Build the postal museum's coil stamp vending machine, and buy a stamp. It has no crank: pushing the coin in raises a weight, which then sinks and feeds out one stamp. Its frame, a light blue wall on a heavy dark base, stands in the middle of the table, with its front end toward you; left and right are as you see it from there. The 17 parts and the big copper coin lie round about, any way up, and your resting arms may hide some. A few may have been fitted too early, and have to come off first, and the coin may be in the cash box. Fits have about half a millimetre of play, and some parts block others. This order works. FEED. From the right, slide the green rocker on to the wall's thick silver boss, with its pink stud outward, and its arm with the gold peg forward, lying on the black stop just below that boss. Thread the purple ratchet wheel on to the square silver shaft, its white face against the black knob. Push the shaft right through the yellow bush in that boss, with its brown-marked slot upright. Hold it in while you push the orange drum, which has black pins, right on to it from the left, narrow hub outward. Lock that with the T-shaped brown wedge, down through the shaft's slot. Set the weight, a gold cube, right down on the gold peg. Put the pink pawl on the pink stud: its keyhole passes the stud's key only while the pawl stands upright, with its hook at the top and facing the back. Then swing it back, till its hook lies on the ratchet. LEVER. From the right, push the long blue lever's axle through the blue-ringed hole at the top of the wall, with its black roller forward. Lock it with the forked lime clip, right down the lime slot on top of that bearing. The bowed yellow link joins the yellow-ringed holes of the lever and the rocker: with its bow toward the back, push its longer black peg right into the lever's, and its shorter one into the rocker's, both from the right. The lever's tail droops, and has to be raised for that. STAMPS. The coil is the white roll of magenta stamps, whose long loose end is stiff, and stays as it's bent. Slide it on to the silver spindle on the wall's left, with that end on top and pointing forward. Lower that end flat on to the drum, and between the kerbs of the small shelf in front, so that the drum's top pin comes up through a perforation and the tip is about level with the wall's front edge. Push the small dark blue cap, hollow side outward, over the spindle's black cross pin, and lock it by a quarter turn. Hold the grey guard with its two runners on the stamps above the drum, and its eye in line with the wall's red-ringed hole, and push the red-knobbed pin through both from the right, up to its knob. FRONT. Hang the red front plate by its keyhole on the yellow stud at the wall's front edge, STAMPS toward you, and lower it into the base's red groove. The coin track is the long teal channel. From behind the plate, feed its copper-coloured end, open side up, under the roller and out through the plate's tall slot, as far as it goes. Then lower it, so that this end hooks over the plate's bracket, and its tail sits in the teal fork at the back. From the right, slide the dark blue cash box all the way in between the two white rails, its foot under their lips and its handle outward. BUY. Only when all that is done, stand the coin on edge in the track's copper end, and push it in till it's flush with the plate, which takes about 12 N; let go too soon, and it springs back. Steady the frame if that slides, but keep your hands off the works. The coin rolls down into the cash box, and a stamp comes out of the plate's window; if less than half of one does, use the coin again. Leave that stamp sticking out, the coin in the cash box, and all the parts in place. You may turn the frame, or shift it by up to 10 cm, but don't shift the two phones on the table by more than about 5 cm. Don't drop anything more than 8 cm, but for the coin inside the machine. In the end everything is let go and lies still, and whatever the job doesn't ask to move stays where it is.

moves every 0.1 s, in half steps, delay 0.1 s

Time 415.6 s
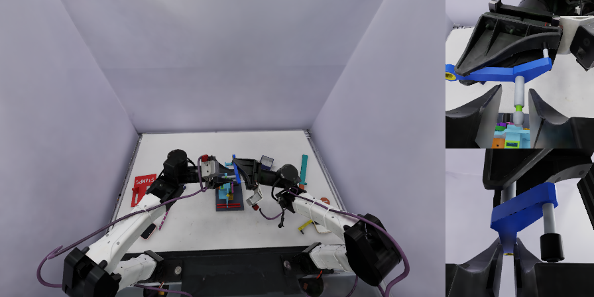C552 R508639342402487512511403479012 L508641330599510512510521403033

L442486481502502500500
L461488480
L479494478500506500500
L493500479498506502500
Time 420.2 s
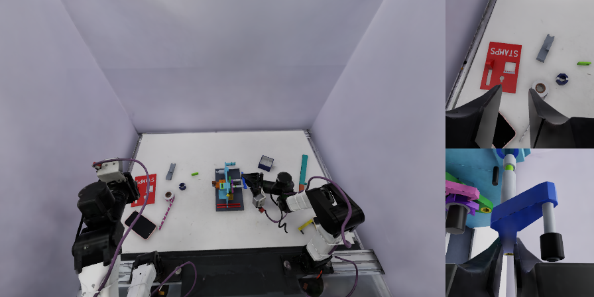C552 R521687352402507520499403526013 L418642324477538590597500525033

hold
hold
hold
hold
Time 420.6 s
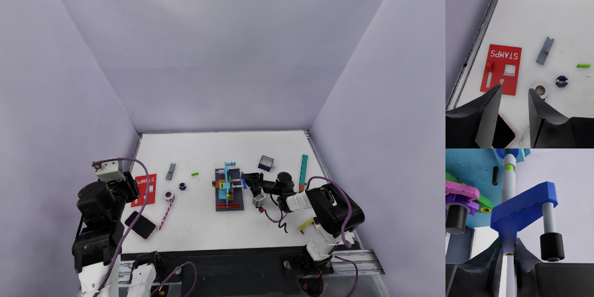C552 R521687352402507520499403526013 L417641325477537590597500525033

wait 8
R496498501
R494500501
R489500502
R486500502
R489498504
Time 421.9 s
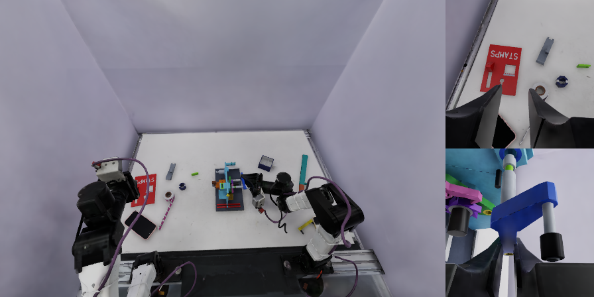C552 R520688352402507519498404527013 L417641325477536590597500525033

R493494505
R499492508
R499492508
R499490508
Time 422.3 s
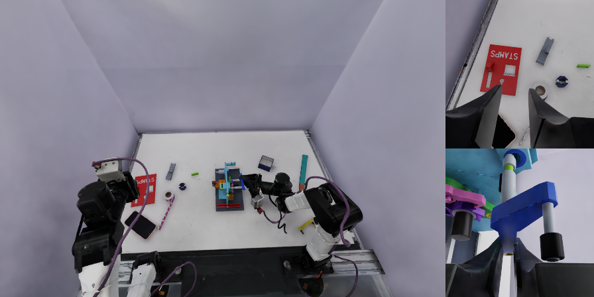C552 R519689352402508519498404527013 L417641325477536590597500525033

R499492508
R499490508
R499492506
R499492504
R500494502
hold
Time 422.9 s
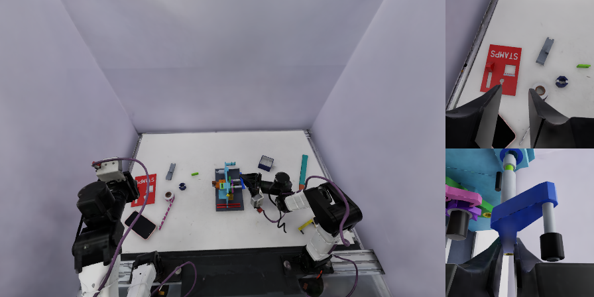C552 R519688352402507520498403526013 L417641325477536590597500525033

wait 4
R498500500
R496500499
R494500501502500500490
R492500499
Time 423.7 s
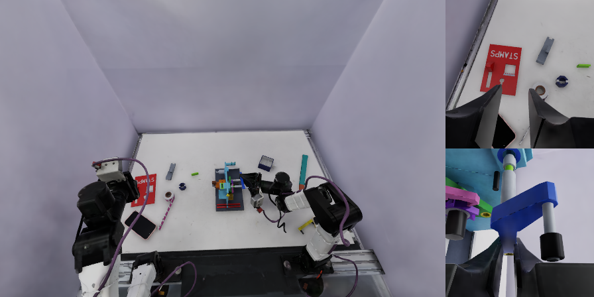C552 R519688353402507520498403525013 L417641325477537590597500525033

R492500499
R492500499
R494500501
R496500501
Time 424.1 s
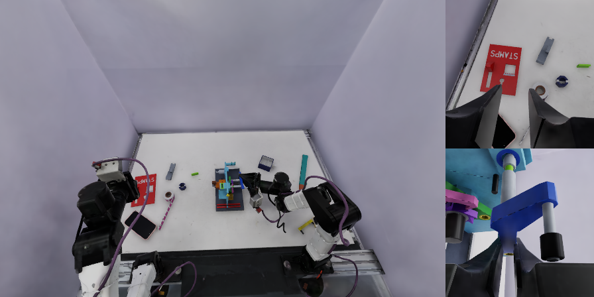C552 R518687353402507520498403524013 L417641325477537590597500525033

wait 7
R494500499
R488502498
R482502499
R480500499
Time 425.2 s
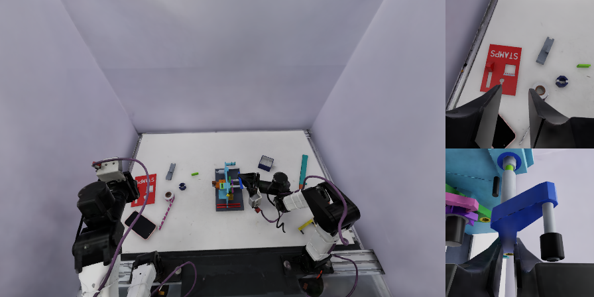C552 R517688353402507520498403525013 L417641325477537590597500525033

R486500500
R488500500
R488500500
R488500500
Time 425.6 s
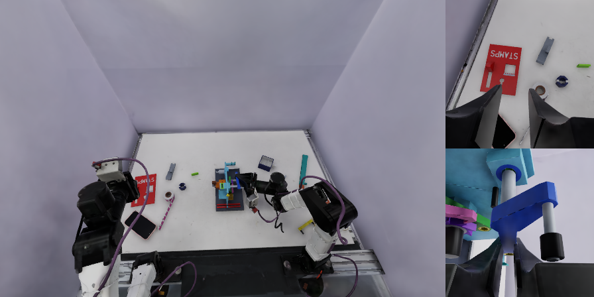C552 R514688353402507520498403525013 L417641325477537590597500525033

R486500500
R486500500
R486500500
R486500500
